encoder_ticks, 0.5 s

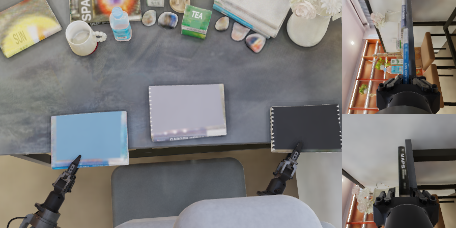R joints -101 80 18 81 135 31 -64, 260 -366 19, 83 -56 0, 0 1 -100, 42. L joints 91 -47 -8 -64 73 -13 -68, 271 309 9, 85 -53 0, 0 0 -100, 15. Camera 117 36 1325, 20 -1 -98, -7 -100 0
902,2957,2249,2971,3580,2403,1324,42,3079,1511,1959,1315,2874,1904,1271,15

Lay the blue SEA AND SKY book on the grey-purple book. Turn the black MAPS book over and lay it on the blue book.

905,2948,2240,2967,3588,2410,1321,0,3076,1510,1959,1317,2875,1904,1266,0
